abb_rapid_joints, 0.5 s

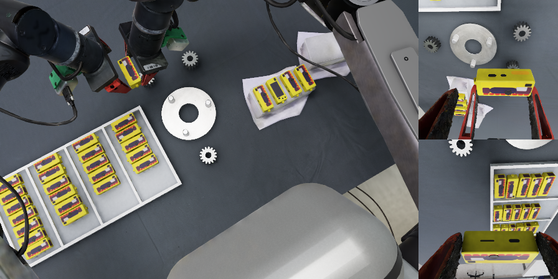R joints 41 163 -101 10 -70 157, 525 -15 216, -2 40 -92, -99 9 6, 60. L joints -45 171 -113 -16 78 -142, 530 12 243, -8 -31 -95, 99 -9 -5, 86. Camera 217 8 919, 15 -10 -98, -55 -84 0
T_ROB_R: MoveAbsJ [40.7,163.0,-100.6,10.3,-69.6,156.8], vmax, fine, tool0;
T_ROB_R: g_MoveTo 59.9;
T_ROB_L: MoveAbsJ [-45.0,171.0,-113.2,-15.8,77.7,-142.0], vmax, fine, tool0;
T_ROB_L: g_MoveTo 85.8;

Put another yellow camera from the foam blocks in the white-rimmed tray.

T_ROB_R: MoveAbsJ [40.5,163.0,-100.6,9.8,-69.2,157.0], vmax, fine, tool0;
T_ROB_R: g_MoveTo 47.4;
T_ROB_L: g_MoveTo 86.8;
